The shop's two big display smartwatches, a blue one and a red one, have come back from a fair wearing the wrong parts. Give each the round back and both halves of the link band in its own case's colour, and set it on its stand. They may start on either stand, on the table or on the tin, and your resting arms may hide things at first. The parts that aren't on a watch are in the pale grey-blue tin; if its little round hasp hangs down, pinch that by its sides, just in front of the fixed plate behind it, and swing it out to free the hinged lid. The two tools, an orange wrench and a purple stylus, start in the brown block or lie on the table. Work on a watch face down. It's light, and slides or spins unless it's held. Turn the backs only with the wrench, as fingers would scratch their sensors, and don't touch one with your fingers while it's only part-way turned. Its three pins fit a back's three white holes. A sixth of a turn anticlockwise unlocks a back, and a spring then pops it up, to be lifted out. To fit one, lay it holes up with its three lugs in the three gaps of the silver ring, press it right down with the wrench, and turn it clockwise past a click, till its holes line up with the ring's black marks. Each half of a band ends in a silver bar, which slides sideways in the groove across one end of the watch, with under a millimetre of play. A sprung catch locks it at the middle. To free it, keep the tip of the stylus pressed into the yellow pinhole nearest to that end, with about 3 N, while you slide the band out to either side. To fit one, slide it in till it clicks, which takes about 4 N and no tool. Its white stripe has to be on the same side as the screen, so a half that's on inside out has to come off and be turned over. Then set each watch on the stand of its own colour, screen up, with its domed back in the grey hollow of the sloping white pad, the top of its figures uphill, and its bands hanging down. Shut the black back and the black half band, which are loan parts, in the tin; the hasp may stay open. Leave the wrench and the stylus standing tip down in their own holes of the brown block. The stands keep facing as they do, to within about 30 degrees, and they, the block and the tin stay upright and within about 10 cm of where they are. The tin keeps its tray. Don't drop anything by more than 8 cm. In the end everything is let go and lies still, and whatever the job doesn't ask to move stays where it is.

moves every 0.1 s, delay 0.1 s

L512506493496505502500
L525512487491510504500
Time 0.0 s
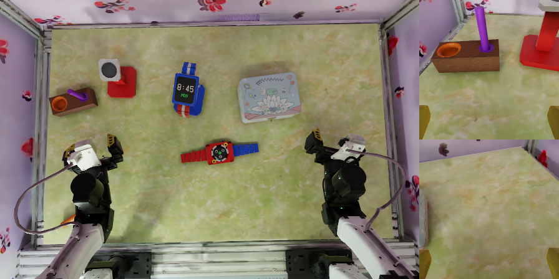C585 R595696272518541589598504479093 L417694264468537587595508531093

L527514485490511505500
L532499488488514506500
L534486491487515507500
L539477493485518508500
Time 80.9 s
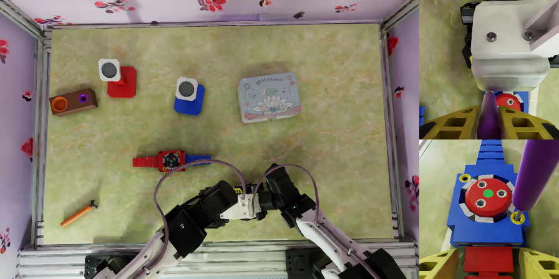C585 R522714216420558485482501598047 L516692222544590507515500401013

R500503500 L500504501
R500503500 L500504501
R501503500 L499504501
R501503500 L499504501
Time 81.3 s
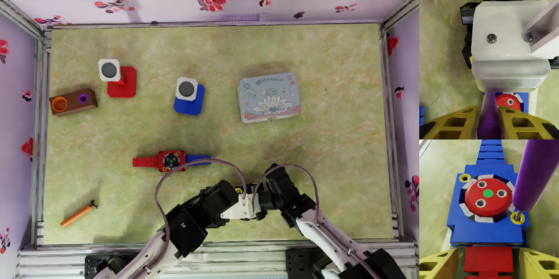C585 R522714216420558485482501598047 L516692222543590506515500401013

R500503500 L499504501
R501503500 L499504501
R501503500 L499504501
R500502500 L499504501
R500502500 L499504501
R501503503 L499504500
R502503507 L499504501
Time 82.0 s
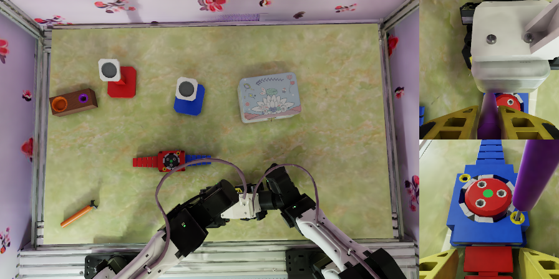C585 R522714216420558485482501598047 L517692222543590506515500401013

R501503510 L499504501
R500501512 L499504500
R500501512 L499504500
R500501514 L499504500
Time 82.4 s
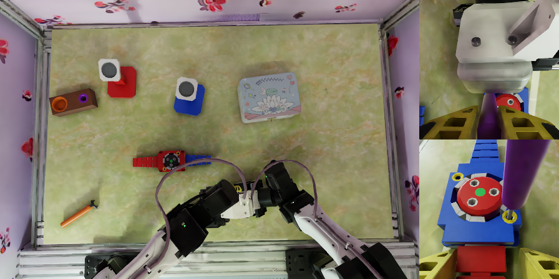C585 R521715218420558483481503598047 L516692222543590506515500401013

R501501517 L499504500
R501501519 L499504500
R501501521502503499500 L499504500
R501502521503503499500 L499504499
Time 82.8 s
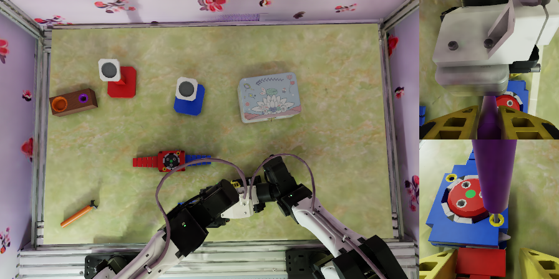C585 R520715221420557481480504598047 L516692222543590506515500401013

R501502522503503499500 L499504499
R500502524504503499500 L499504499
R500502527504503499500 L499504499
R500502530505504498500 L499504498
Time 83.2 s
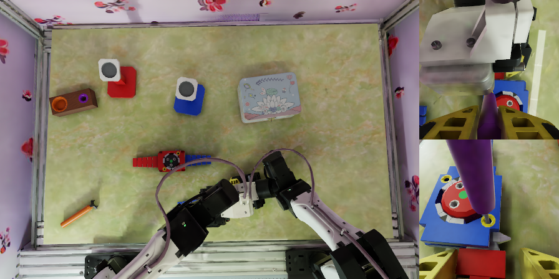C585 R520715223420556479479506598047 L516692222542590507515501401013

R500502531505504498500 L500504498
R500502531506504498500 L500504496
R500502531506504498500 L500504495
R500502530506504498500 L501504495
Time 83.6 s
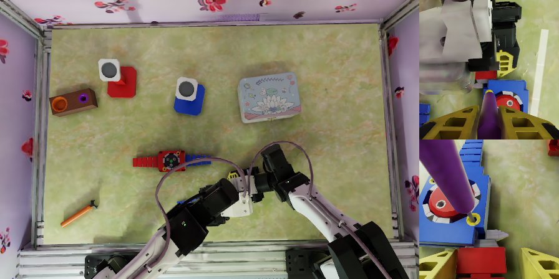C585 R519715228420556479479506598047 L516692223542591508516502401013

R501502525505503498500 L501504494
R501502520503503499500 L501504494
R502502515 L501503494
R503502513 L501504494
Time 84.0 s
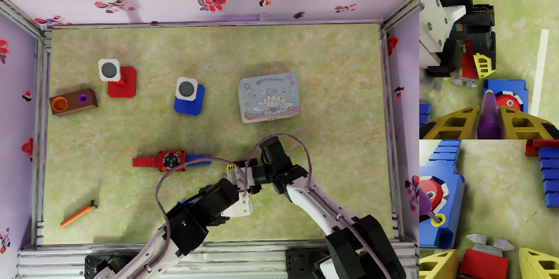C585 R517715234420558483481502598047 L516692223542591508516502401013

R504501511 L501504494
R504501508 L501504494
R505501505 L501504494
R505502503 L501503494
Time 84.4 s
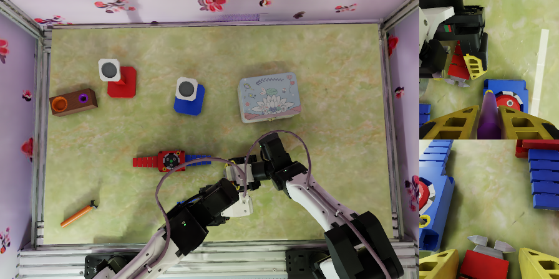C585 R517715237420558484482501598047 L516692223542591508516502401013

R505502503 L501504494
R505502503 L501504494
R504502502 L501504494
R503502501 L501504494
R502501500 L501503494
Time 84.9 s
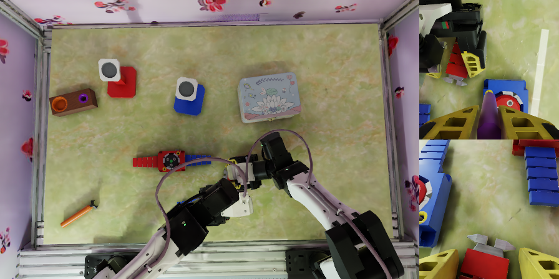C585 R518715238420558485483501598047 L516692223542591508516502401013

L500503494
L500504494
L500504494
L500504494
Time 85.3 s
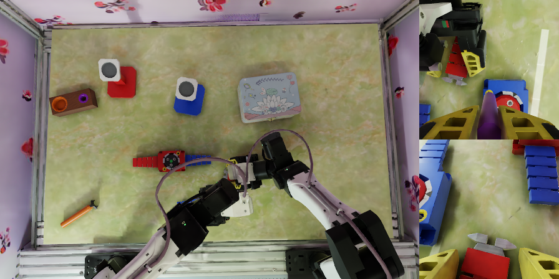C585 R518715238420558485482501598047 L516692223542591508516502401013

L500504494
L500499493499501499490
L499495492500501498490
L498490491501501497490
L498486491502502496490
L496478490504502495490
L494470489505502493490
L493461489507501491490
L492454491509501489490
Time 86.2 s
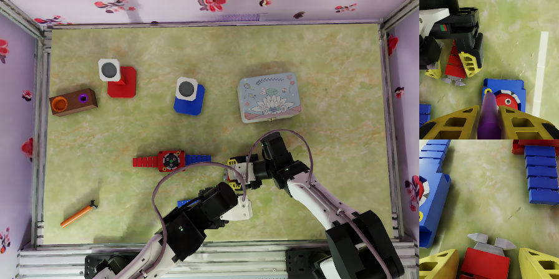C585 R518715238420558485482501598047 L516689222544589509514503401013

R500492499502500501500 L489450499510500488490
R500484500504500502500 L486451504510499489490
R500476500507500503500 L475465513507500493490
R500467500509500504500 L464477521505501497490
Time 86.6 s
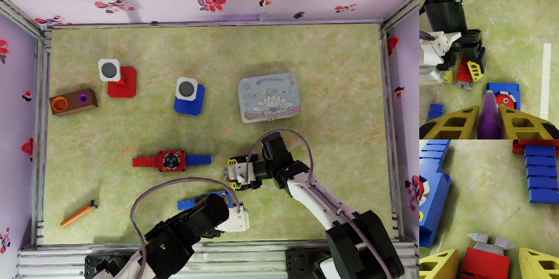C585 R518715238420558485483501598047 L515678221553583515513509401013

R498466499510500505500 L464485520504501500490
R498465498510499505500 L464487518504503501490
R499466496509499505500 L466486518504505501490
R499465495509499505500 L466484520503506501490
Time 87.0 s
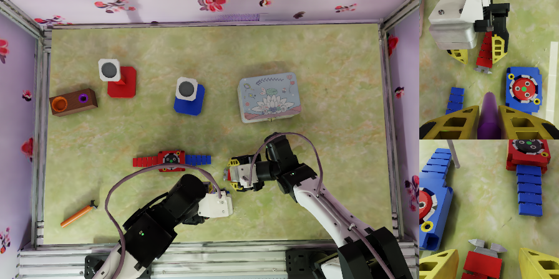C585 R518707239418557490483494598047 L505677229552584517515511402013

R498464494507499504500 L465483526504505501490
R496465493505499503500 L467484526503506501490
R495466492504499503500 L468488524503506502490
R484469502503500503500 L467489523502506502490
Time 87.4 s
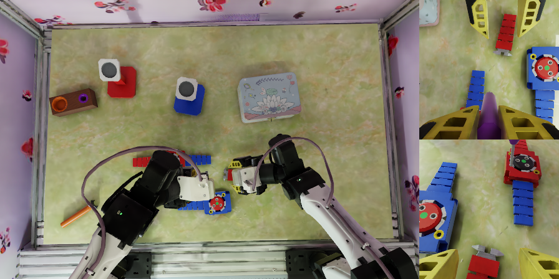C585 R519700237418556492484491598047 L494676239551584517513512402013

R474470513503501503500 L467488523502507503490
R466472521503502503500 L467487522502507502490
R459481522501503504500 L473494517500506502490
R457495521498505503500 L480501511497505503490
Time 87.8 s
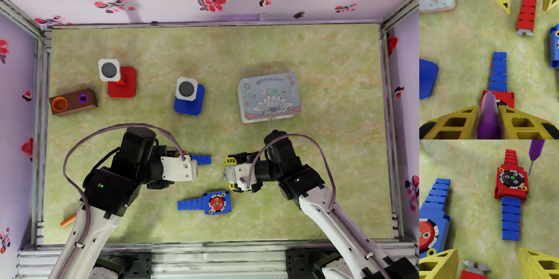C585 R513693241417556493485489598047 L484677250549585517509514401013

R454500522499506503500 L485506507494505503490
R450499524501507504500 L491509506495503502490
R448496526503508505500 L493510505496502501490
R452494523504507506500 L496508503
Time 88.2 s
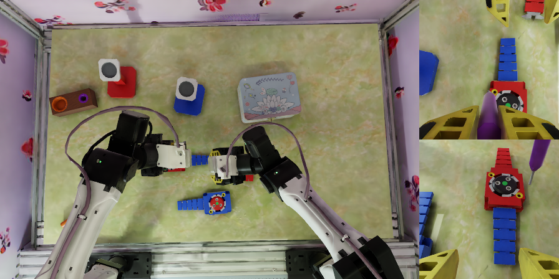C585 R502698245419558493490498599047 L480683254547588510505509401013

R462500516503506505500 L497501500
R472504511503504505500 L496495497
R478505508503503504500 L495491495
R480502507504502504500 L495492494
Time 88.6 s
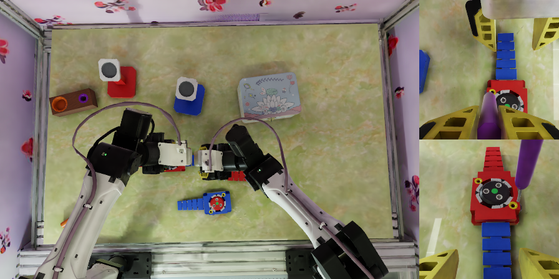C585 R494704247419559495495502600047 L480686254546588507504505400013

R479498506506501505500 L495491495
R478494506507500506500 L495489496
R478494506507499506500 L496488497503499498490
R478493506507499506500 L496488497503499498490
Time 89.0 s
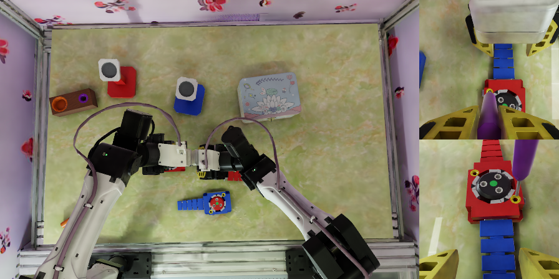C585 R493708247421561496497503600047 L480687254546589506504504400013

R478493506507499506500 L496488497503499498490
R478492506507499507500 L496487498503499499490
R479491505507499507500 L498487499503500499490
R481489506507499507500 L499492499
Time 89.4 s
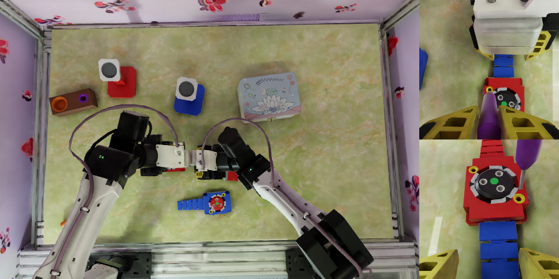C585 R491711247421561496497504600047 L479686253547588508505506400013

R482486506507499507500 L500498499
R483487505507499506500
R484487505506499506500
R484486505506499506500
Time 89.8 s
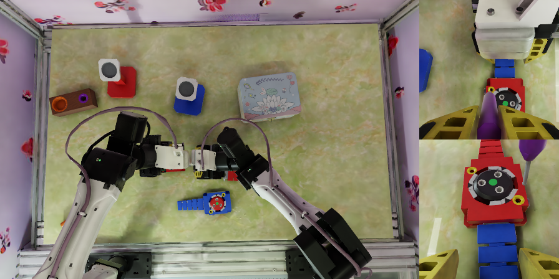C585 R490711247421561496498503600047 L479684253547588509504508400013

R484487505506499506500
R486487504506499506500
R490490505505499505500
R494493505504500503500
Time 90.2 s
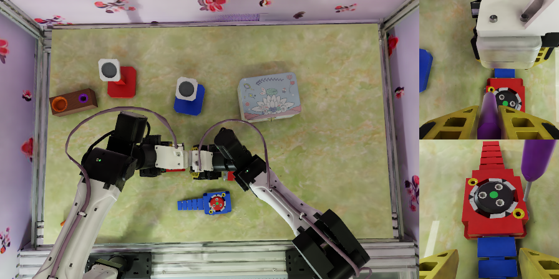C585 R487709247419558497497501600047 L479684253547588509504508400013

R497496504503500502500
R499498502
hold
hold
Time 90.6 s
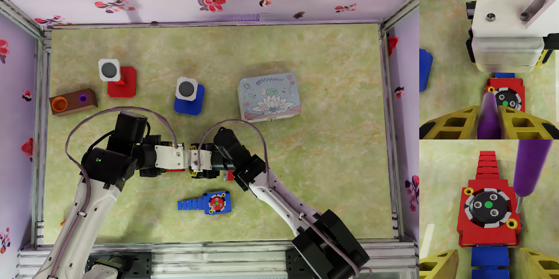C585 R486708248417556499497497600047 L479684253547588509504508400013

R501501499
R501501499
R501501499
R501501499
hold
R501501499
R501501499
R501505499499500499500 L502504500
R500508499498500498500 L504507499498501501490
R500512500497499498500 L504509500
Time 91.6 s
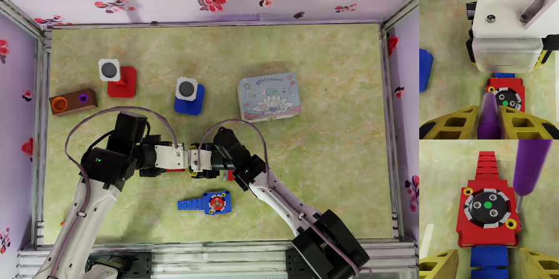C585 R486708249417556499497497600047 L479684253547588509504508400013

R499514500497499498500 L503511502497500501490
R499512500497499498500 L503510501497501501490
R499510499497499498500 L503509502
R499508499 L503509501498501501490
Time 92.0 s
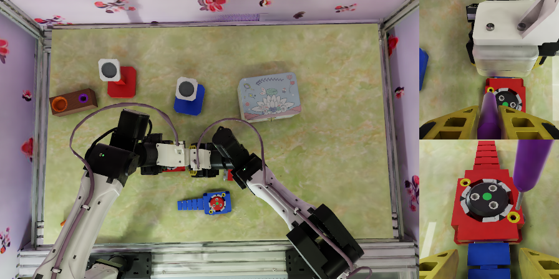C585 R486712249418557498497499600047 L479687254547588506504505400013

R499508499 L503509500498501501490
R499509498498499498500 L503508501
R499509498498499498500 L503508501498501501490
R499506498 L503507501
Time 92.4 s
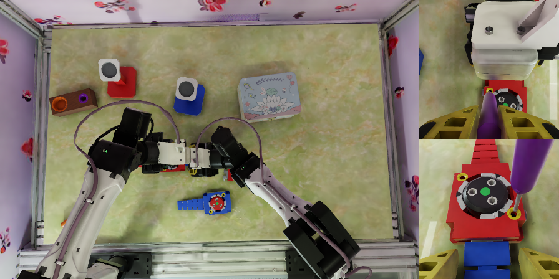C585 R486714249419558497497501600047 L479689254546589504504502400013

R499504498 L503508501498501501490
R500503498 L503508500
R500502498 L503508500498501501490
R500503498 L503509500
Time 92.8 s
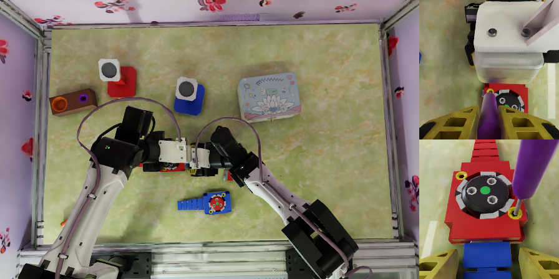C585 R485714249419558497497501600047 L479691255546589502504500400013

R500503498 L503509501498500501490
R500503498 L502509500
R501503497 L502508500
R501502498 L502507500
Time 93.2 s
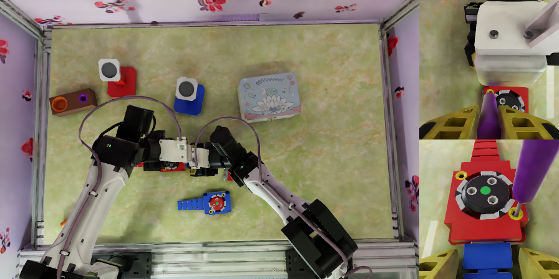C585 R485715249419559496496501600047 L480691255546589502504500400013

L502507500
L502507500
L502507499
L502506500
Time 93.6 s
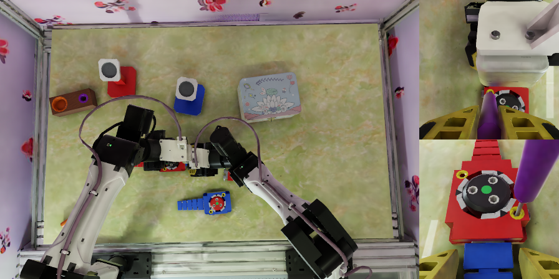C585 R485715249419559496496501600047 L480692255545589501504499400013

L502505499
L502505499
L501505500
L501505499
L500505499
L500505499
L500505499
L500505499
L500505499
L500504499
R502501503 L500504498
R504502507 L500504499
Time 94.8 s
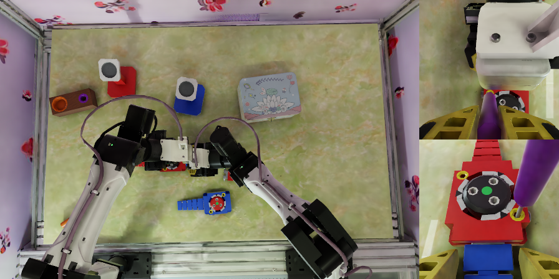C585 R485715249419559496496501600047 L480692255546589501504499400013

R504502511 L499505498
R503502514 L499504499
R503502517 L499504498
R503503520 L499504498
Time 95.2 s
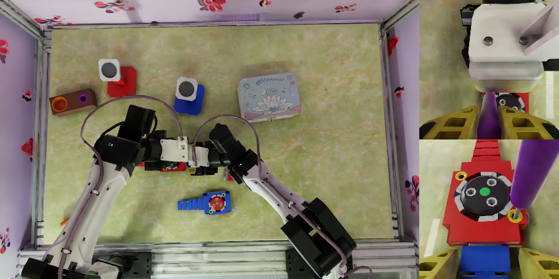C585 R485715250420559494494503600047 L480692255545589501504499400013

R503503521 L499504498
R504503523 L500505498
R504503526502503500500 L499504498
R505503527502504500500 L499504498
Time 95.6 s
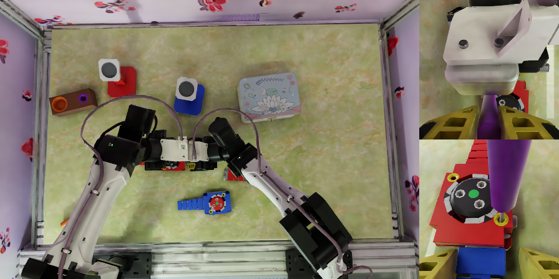C585 R484715253419559491492504600047 L480692255545589501504500400013

R505503528503504500500 L499505497
R505503528504504499500 L499504497
R505503529504505499500 L499505497
R504503530504505499500 L499505496
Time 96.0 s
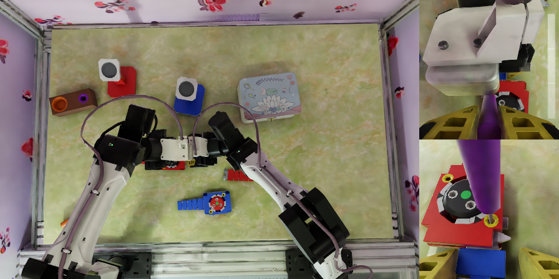C585 R484715255419558489490506599047 L480692256545589502504500400013

R504502531505506500500 L499504496
R505503530505506499500 L500504495
R504503529505506499500 L500504495
R504503528505506499500 L500504494
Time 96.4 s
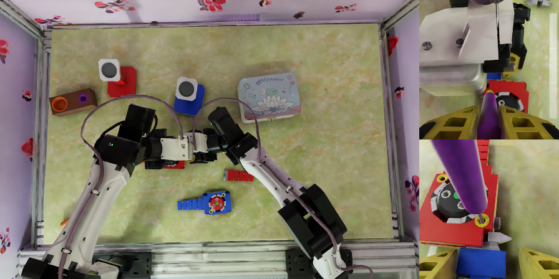C585 R484714258419558488490507599047 L480692256545589503504501400013

R504502526506506500500 L500504494497501500490
R504502523506506500500 L500504494497501500490
R505503522506506499500 L500504493497501500490
R504503522506506499500 L500504493497501500490
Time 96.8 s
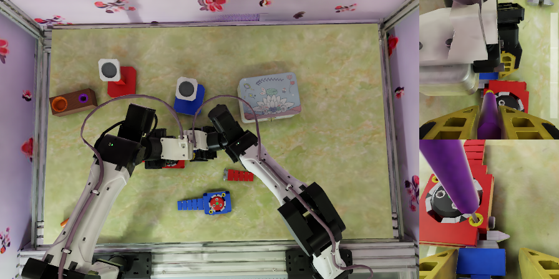C585 R484714259419558488490507599047 L480692257545589503504502400013

R505503522506506499500 L500504493497501500490
R504502521505506500500 L500504493497501500490
R504502519505506500500 L500504493496501500490
R503502514504504500500 L500504492496501500490
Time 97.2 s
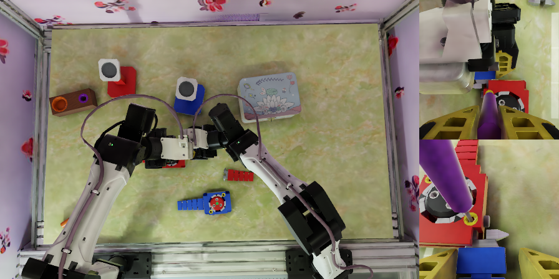C585 R484715262419558492493504600047 L480692257545589504504502400013

R502502503 L500504492496501500490
R499501493497499500500 L500504492496501500490
R498501490497498500500 L500504492496501500490
R498501490497497500500 L500504492496501500490
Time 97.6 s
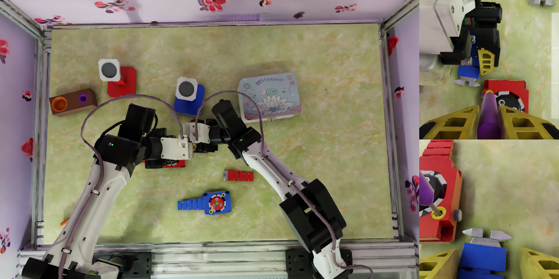C585 R485715267419559498498500600047 L480692257545589504504502400013

R498501490497497500500 L499504492496501500490
R499501491497497500500 L499504492496501500490
R500501492497498500500 L500504492496501500490
R500501492497498500500 L500504492496501500490
R500501492497498500500 L499504492496501500490
R500501492497498500500 L500504492496501500490
R498500496498502500500 L499500491498501499490
R495498501498506500500 L499496490499501499490
R497499501498510500500 L499492489501501499490
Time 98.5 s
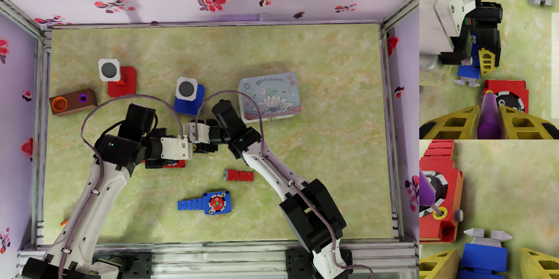C585 R485715267419559498498501600047 L480692257545589504504502400013

R499501501499514500500 L499488487502501499490
R501503496500512499500 L498482485504501499490
R502504493500510498500 L497476485505501498490
R503504493499507497500 L496476488505500498490
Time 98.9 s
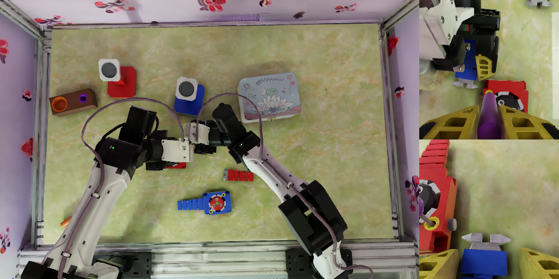C585 R484715267417556504505500600047 L481691256545589505503504400013

R504504493498505496500 L495474491506500498490
R504504494498504496500 L495474493506499498490
R504504494498504496500 L495471493507499498490
R504504494498504496500 L495470494508499498490
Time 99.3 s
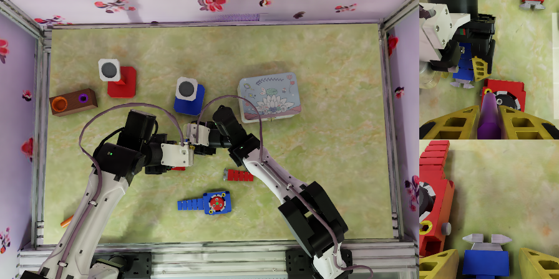C585 R484715267417555506507500600047 L481689254546589506503505400013

R504504494498504496500 L495470494508499498490
R504504494498503496500 L494471494507499498490
R503504496498502497500 L494474495507499498490
R503504497498501497500 L494477496506499498490
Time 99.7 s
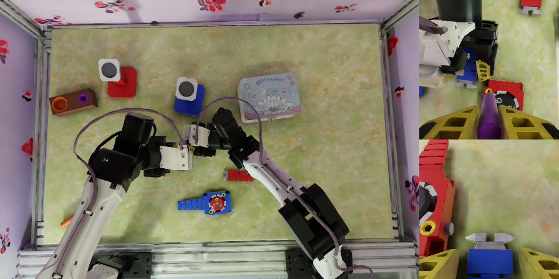C585 R484715266418557508509500600047 L481686253547588509502509400013

R503504497498501498500 L494479496505499498490
R503504497 L494480496504499499490
R503504497 L494480496505499499490
R502504498 L494480497505499498490
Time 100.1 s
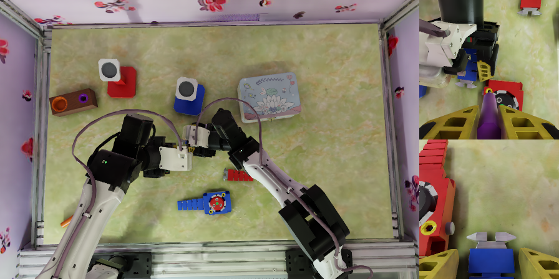C585 R484715266419557508510500600047 L481685253547588510502510400013

R502504498 L494482496504499499490
R502504498 L496488497
R502504498 L496496497
R502504498 L497501499
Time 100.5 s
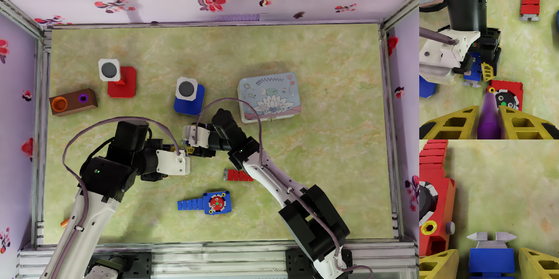C585 R484715266419557508510500600047 L481680252548587514502514401013

R502503498 L498501500
R502503498
R502503498
R502503498
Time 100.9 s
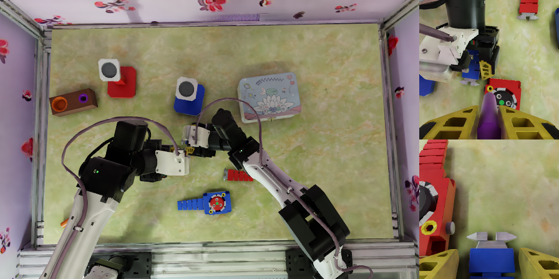C585 R485715266419558508510500600047 L480680251548587513503513401013

R502503498
R502503498
R502503499499500499474
R501503499499500499474
R501503498499500499486
R501503499499500500486
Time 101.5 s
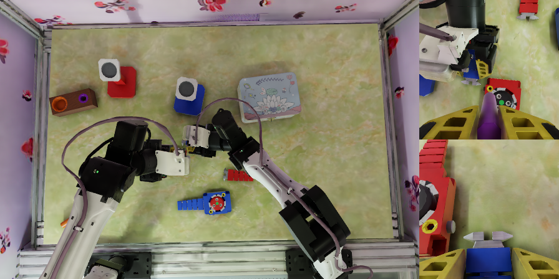C585 R485715266419558508510500599035 L480680251548587513503513401013

R501503499499500500486
R501503499
R501503499
R501503499
R501503499
R501495499500500500490
R501486499502500501490
R500479499503500502490
R498471502505500504490
R495471506507499505490
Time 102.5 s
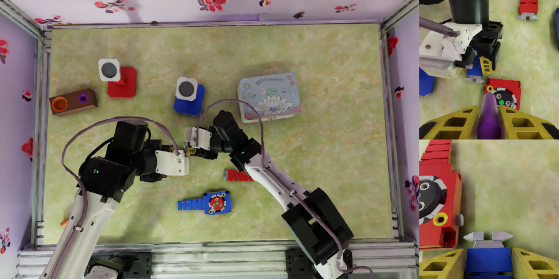C585 R487715263420560507511503599035 L480680251548587513503513401013

R492472510508499506490
R490472513509499507490
R490472513510499507490
R490472513510499507490
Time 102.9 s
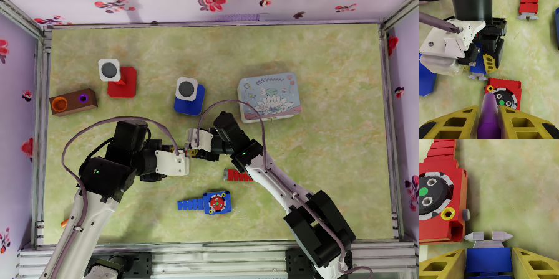C585 R488715262421561506511505599035 L480680251548587513503513401013

R490472513510499507490
R490472513510499507490
R490473513510499507490
R490474513509499507490
R490474512509499507490
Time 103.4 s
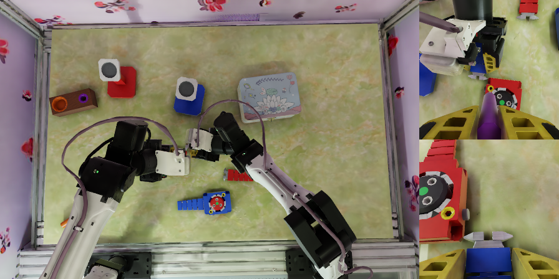C585 R488715262422562506511505599035 L480680251548587513503513401013

R490475512509499507490
R491479511508499506490
R492483510507499506490
R493489508505499504490
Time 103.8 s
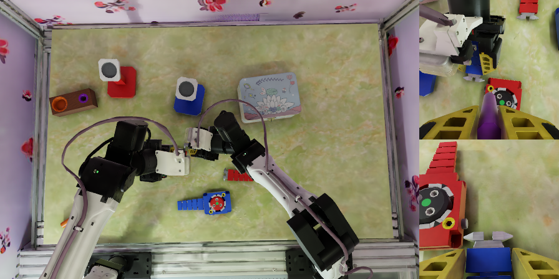C585 R487711264420559508511501599035 L480680251548587513503513401013

R495492505504499503490
R497496503
hold
hold
